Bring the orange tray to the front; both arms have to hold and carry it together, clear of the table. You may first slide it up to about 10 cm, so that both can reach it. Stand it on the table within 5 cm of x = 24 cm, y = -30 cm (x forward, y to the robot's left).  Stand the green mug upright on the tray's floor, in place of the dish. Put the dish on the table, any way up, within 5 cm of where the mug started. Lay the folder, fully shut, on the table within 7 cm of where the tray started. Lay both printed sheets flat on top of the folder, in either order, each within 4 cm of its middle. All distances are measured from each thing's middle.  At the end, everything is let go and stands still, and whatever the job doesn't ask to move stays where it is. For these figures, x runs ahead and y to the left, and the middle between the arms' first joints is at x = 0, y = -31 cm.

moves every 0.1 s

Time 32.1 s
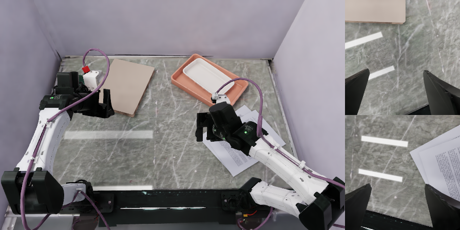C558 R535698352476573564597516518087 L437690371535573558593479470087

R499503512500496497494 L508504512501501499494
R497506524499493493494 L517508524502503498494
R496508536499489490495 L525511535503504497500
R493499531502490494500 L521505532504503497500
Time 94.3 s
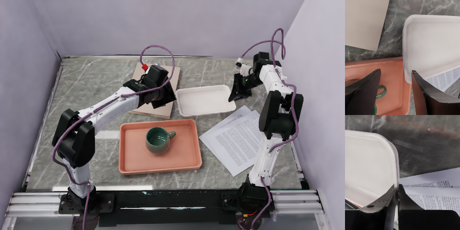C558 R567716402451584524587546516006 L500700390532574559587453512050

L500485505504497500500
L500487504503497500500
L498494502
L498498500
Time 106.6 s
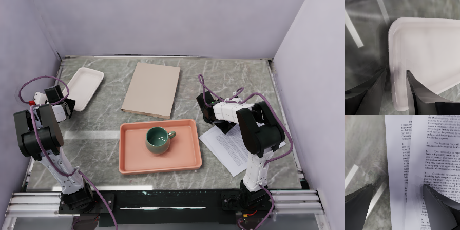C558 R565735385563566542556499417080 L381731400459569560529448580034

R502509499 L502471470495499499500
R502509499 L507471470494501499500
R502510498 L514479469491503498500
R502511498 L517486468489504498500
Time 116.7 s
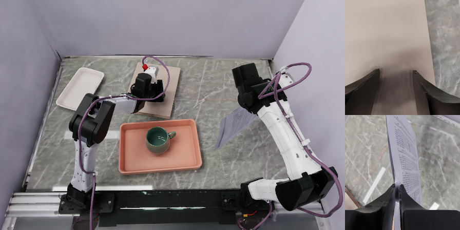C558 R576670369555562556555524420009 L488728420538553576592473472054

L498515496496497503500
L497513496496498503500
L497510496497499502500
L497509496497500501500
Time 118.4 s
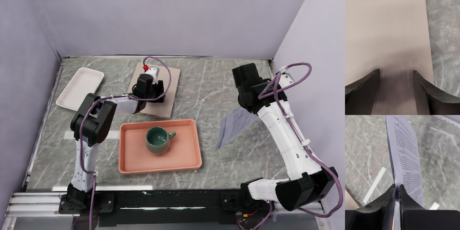C558 R576670369555562556555524420009 L488730420535554576593475475054

L499505498
L499505497
L499505498
L499505497
L498505498
L499505498
L498505498
L498505498
L498505498
L497485498
L496465498
L482463500499502501500
L468461502500505500500
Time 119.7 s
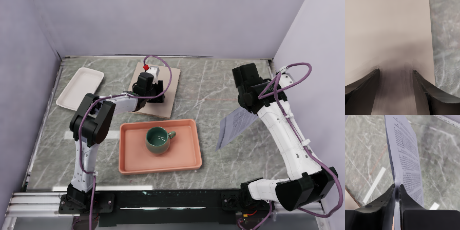C558 R576670369555562556555524420009 L486730418534561572594475476054

L465460507504506499500
L458462514508507498500
L457464516511508498500
L461465516512509498500
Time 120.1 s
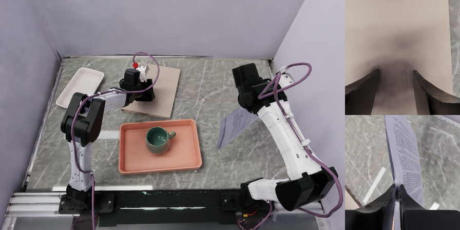C558 R576670369555562556555524420009 L474730418538565566592472474054

L457467517513509499500
L457468518513509499500
L458470516513509500500
L467471515513507501500
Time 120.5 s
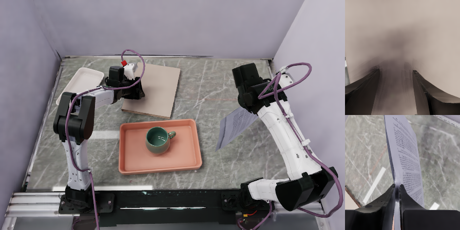C558 R576670369555562556555524420009 L462729420545563564590469468053

L471473514513507502500
L475474513513506502500
L475475514512505502500
L475475515512504502500
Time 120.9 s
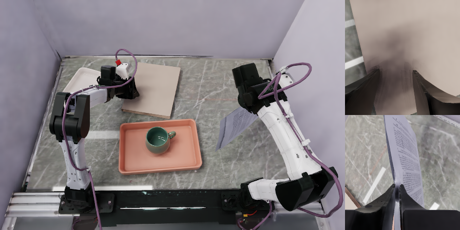C558 R576670369555562556555524420009 L457729420549562562587468464053

L478475515512503503500
L480476516512503503500
L481476517512502503500
L481476517512501503500
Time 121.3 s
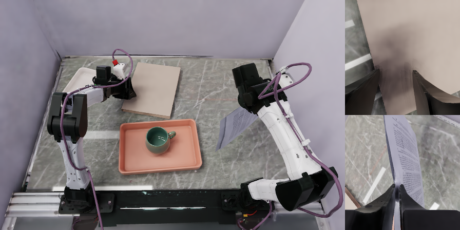C558 R576670369555562556555524420009 L453729420550562560586468462053

L480476519512501503500
L485473520513502503500
L491465525517503502500
L495458528520503501500
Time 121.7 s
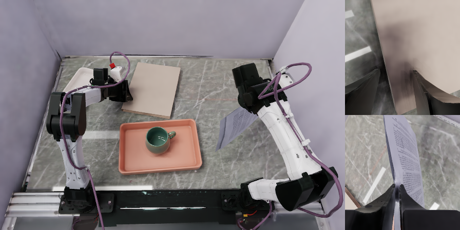C558 R576670369555562556555524420009 L449733418549566557587467464054

L496458528520503501500
L496458528519502501500
L496459528519502502500
L496459528519502502500
L496459527519502501500
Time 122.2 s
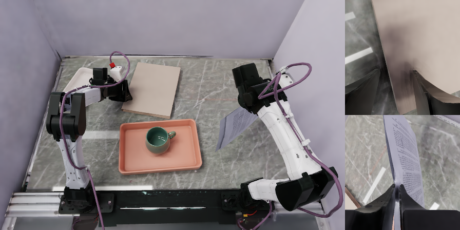C558 R576670369555562556555524420009 L449733419549566558587468463054

L498461525517501500500
L500465522516501500500
L502469517513501499500
L503475513510501499500
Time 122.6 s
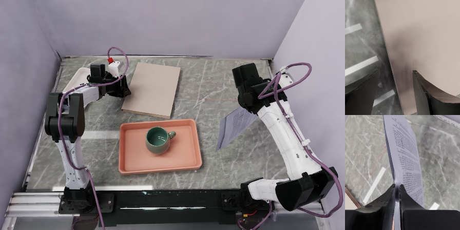C558 R576670369555562556555524420009 L448726423548560564587473459054

L503485508506500499500
L503496503
L503503499
L502506497
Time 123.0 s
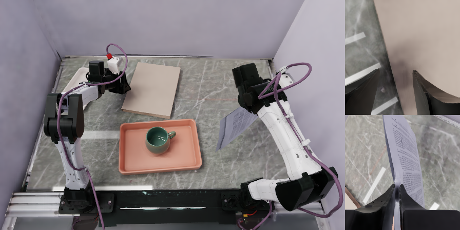C558 R576670369555562556555524420009 L448722426549556567587476457054

L502506496
L501506497
L501506497
L500506497
L500506497
L500506497
L500506497
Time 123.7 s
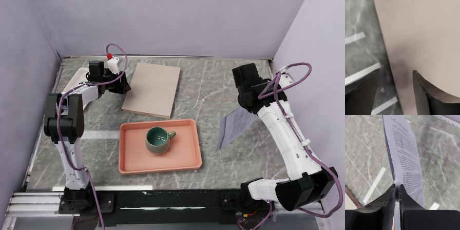C558 R576670369555562556555524420009 L448722426549556567587475458054

L501518496
L502528494497501500500
L502536494497501500500
L502533495497501500500
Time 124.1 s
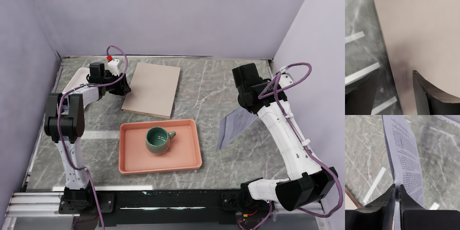C558 R576670369555562556555524420009 L448726425549556567587474458054

L502531496
L502526497
L502520499
L502521498
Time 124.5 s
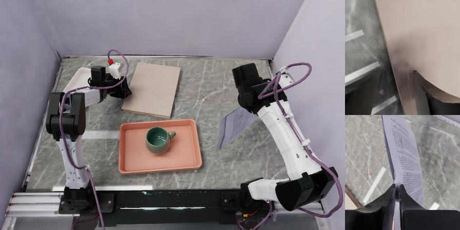C558 R576670369555562556555524420009 L448730425549557567587474458054

L502521497
L502519497
L502517496
L505516496
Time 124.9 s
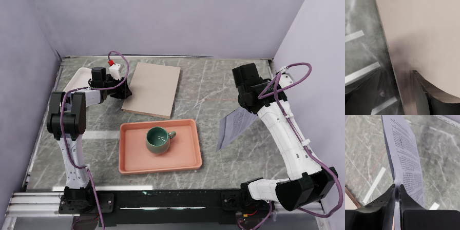C558 R576670369555562556555524420009 L448731425549556567587474458054

L508514495
L511515494
L513515493
L514514494
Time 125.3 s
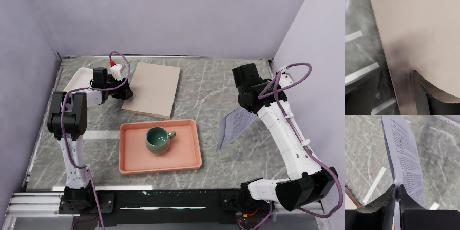C558 R576670369555562556555524420009 L450732424550556566586474457054

L510514495
L506513497
L502513497
L501513497
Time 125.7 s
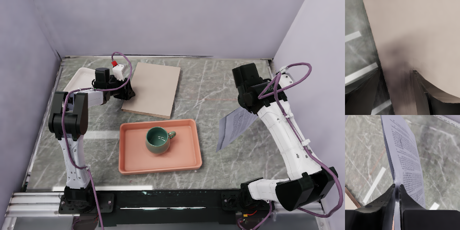C558 R576670369555562556555524420009 L452731424551556566586473457054

L500514497
L500514497
L500513497
L500510498
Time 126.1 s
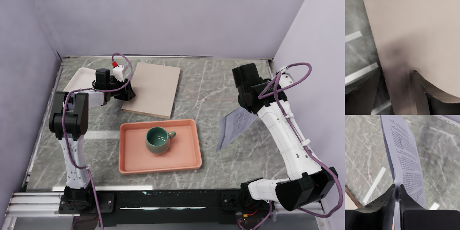C558 R576670369555562556555524420009 L452732424550555566586474457054

L500509498
L500509497
L500509496497500501500
L499508496497500501500
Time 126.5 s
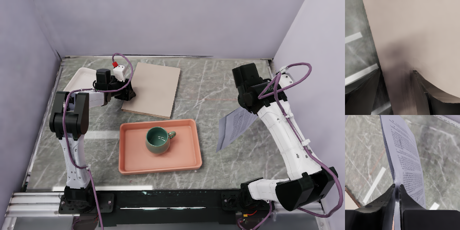C558 R576670369555562556555524420009 L453733424550555567586474457054

L499508496497500501500
L499507496497500501500
L499507496497500501500
L499507496497500501500
L499506496497500501500
L499506496497500501500
L499506496
L499506496
L499506496
L499505496
L499504497
L499504497
L499504498
L499504498
L500504497
L499504497
L499504498
L499504498
L499504498
L499504498
L499504497
L499504497
L499504497
L499504498
L499504497
L499504497
L499504498
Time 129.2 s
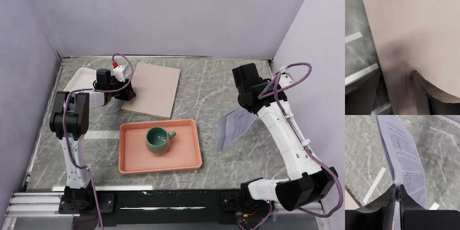C558 R576670369555562556555524420009 L453733424550555567586474457054

L499504497
L499504497
L499504497
L499504497
L499504498
L499504498
L499504498
L499504497
L499504497
L499504497
L499504498
L499504497
L499504498
L499504497
L499504498
L499504497
L499504498
L499504497
L499504497
L499504497
L499504497
L499504497
L499504497
L499504498
L499504497
R507491509499497500493 L508504495498499500500
R515481518499494499493 L516505493498498500500
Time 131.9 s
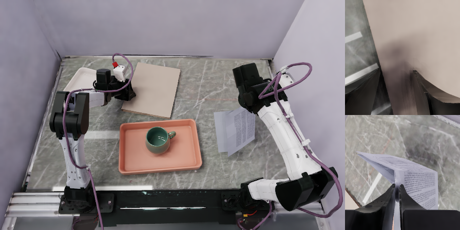C558 R578670370555563555554523419009 L453733424550555567587474457054

R514480519500493500493 L516505492498497500500
R515483529500486499493 L524505490498497500500
R515492535499479498493 L529505487498496500500
R513496536499478498493 L531505486498497499500
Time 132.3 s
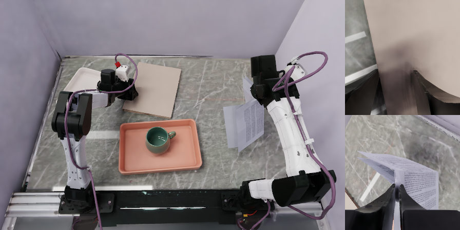C558 R586666375552563557559522422009 L456733425544556571590477462055

R516496541499475497493 L540506483497497498500
R513497545499472496493 L545506482496498497500
R511497542500474497493 L542506481496498496500
R514494545501473497493 L546506481495498496500
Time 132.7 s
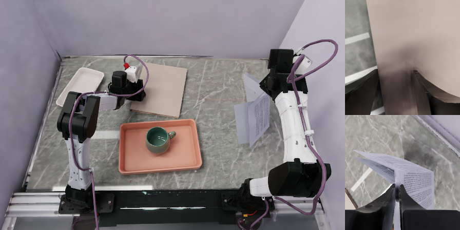C558 R593668382544566561570517431009 L464733424539555574592479466055

R514488547504471497493 L547507482495497495500
R512484544505473497493 L542506484495498495500
R515485545505473496493 L545506485495498494500
R515486546504471496493 L548505488495498494500
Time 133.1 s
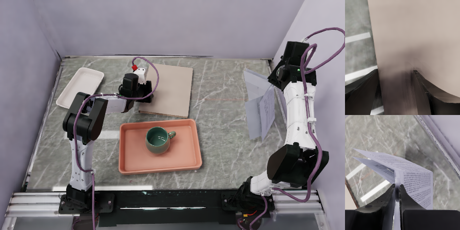C558 R600669393531567567584514447009 L474733422534555576594480472055

R514486542505474496493 L544504489495498494500
R517487543505473496493 L536504490495500494500
R516489542504472496493 L524505489495501495500
R513487539505474496493 L515504491495502495500
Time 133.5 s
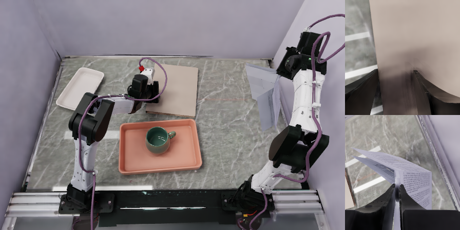C558 R608668404519566572593512464009 L481733422532555577595479476055

R515490538503473496493 L513504491495503495500
R515495536501472497493 L513504491495504495500
R512493533501474497493 L513504491496504495500
R512499524501475498493 L513504491496504495500
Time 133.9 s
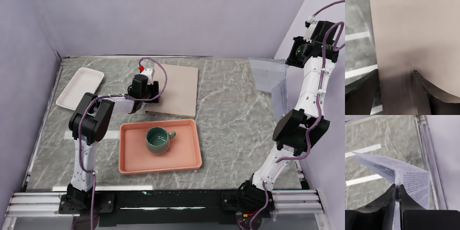C558 R617666415508565575598509482009 L481733422532555577595479476055

R508505512499476499493 L513504491496504495500
R501508492500480499493 L513504491496504495500
R497510477501485500493 L513504491496504495500
R491514463501489501493 L513504491496504495500
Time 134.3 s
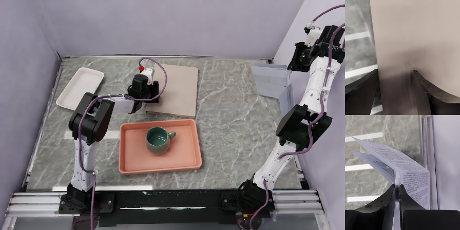C558 R620675411497571570599510494009 L481733422532555577595479476055

R490501461506492499493 L513504491496504495500
R489487465512493497493 L513504491496504495500
R487485468513494496493 L513504491496504495500
R479489473512494497493 L513504491496504495500
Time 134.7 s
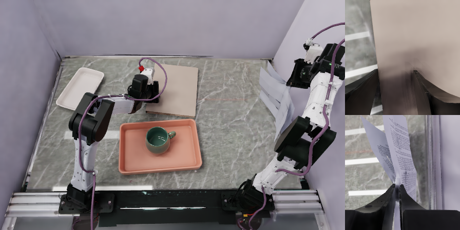C558 R617678396496572570599510495009 L481733422532555577595479476055

R473493476510494497493 L513504491496504495500
R478493488509494498493 L513504491496504495500
R474494491508494497493 L513504491496504495500
R468495493508495495493 L513504491496504495500
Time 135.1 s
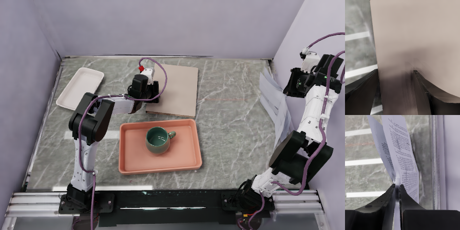C558 R611680388497570572600508496009 L481733422532555577595479476055

R467499494507495496493 L513504491496504495500
R465499492506496494493 L513504491496504495500
R468497493507499493493 L513504491496504495500
R470501494506500494493 L513504491496504495500
